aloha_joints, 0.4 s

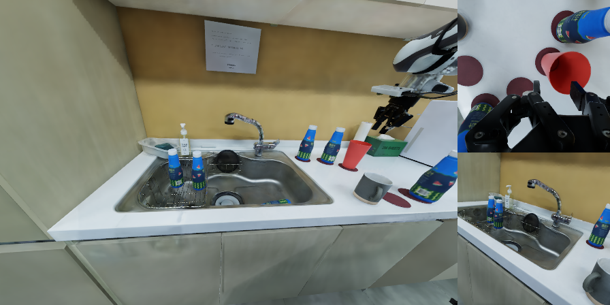R joints -33 33 -4 -67 9 105 68, 628 -403 249, 15 4 -99, 95 -28 13, 44. Camera 122 382 379, 89 -13 -43, -12 -99 5
[-0.569, 0.569, -0.067, -1.165, 0.161, 1.827, 1.192, 0.51]

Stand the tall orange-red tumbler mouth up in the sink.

[-0.544, 0.597, -0.080, -1.124, 0.111, 1.807, 1.204, 0.52]
